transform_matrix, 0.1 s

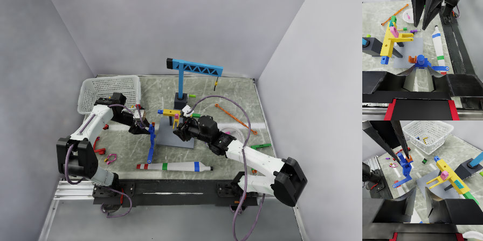R 238 0 203, 50 80 -33, 82 -56 -12, 27. L 246 134 186, -11 -90 -42, -99 11 1, 32. Camera -150 -2 952, 50 -2 -86, 0 -100 2
right matrix: 0.282 0.819 0.500 0.238 0.211 -0.562 0.800 0.000 0.936 -0.120 -0.331 0.203; gripper: 0.027
left matrix: -0.036 -0.994 -0.108 0.246 -0.423 0.113 -0.899 0.134 0.905 0.013 -0.425 0.186; gripper: 0.032

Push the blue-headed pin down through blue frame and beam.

right matrix: 0.129 0.886 0.446 0.234 0.118 -0.460 0.880 0.042 0.985 -0.061 -0.164 0.241
left gripper: 0.000
